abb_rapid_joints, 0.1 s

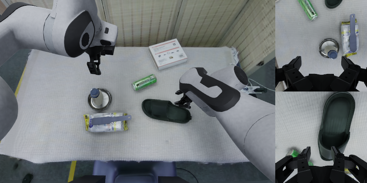R joints 5 2 -9 -143 38 142 19, 477 -235 137, 9 37 -93, -99 17 -3, 45. L joints 16 2 -29 -110 1 112 36, 552 123 329, 0 0 -100, -100 10 0, 85. Camera 213 -28 869, 37 0 -93, 1 -100 1
T_ROB_R: MoveAbsJ [5.0,2.3,-9.3,-142.7,38.5,142.3,18.8], vmax, fine, tool0;
T_ROB_R: g_MoveTo 45.1;
T_ROB_L: MoveAbsJ [15.6,2.5,-29.1,-110.1,1.5,112.0,36.4], vmax, fine, tool0;
T_ROB_L: g_MoveTo 85.0;

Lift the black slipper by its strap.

T_ROB_R: MoveAbsJ [5.8,9.1,-7.2,-141.7,44.0,147.9,14.7], vmax, fine, tool0;
T_ROB_R: g_MoveTo 45.0;
T_ROB_L: MoveAbsJ [15.7,2.2,-29.1,-110.3,1.4,112.0,36.7], vmax, fine, tool0;
